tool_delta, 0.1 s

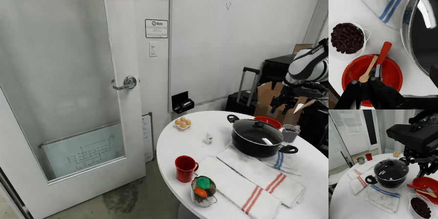R 639 427 783, -11 99 -2, -98 -11 -14, 69. Camera 603, 0 46 89, 100 0 0

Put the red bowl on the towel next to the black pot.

R459435520493495529499
